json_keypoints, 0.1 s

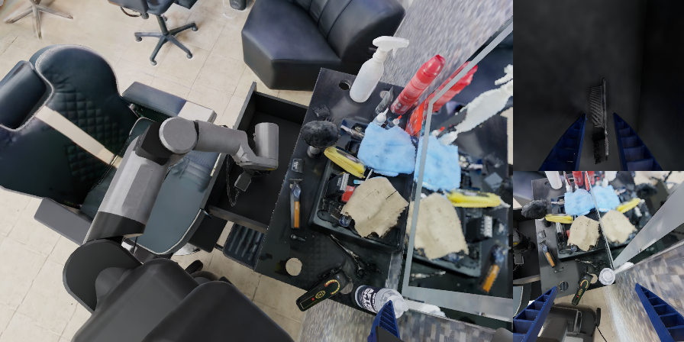R 249 -221 570, 59 6 -80, 14 -99 3, 102. L 441 247 32, 2 26 -97, -23 94 24, 35. Camera 169 3 985, 27 21 -94, 62 -78 0
{"right": {"points": [177.3, -228.5, 666.5, 240.1, -160.6, 568.6, 257.0, -281.6, 571.8]}, "left": {"points": [437.8, 216.8, 147.8, 434.3, 273.1, 38.4, 446.9, 221.8, 25.1]}}

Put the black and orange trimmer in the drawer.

{"left": {"points": [435.8, 215.6, 168.8, 429.9, 280.5, 61.7, 446.6, 212.3, 43.9]}}
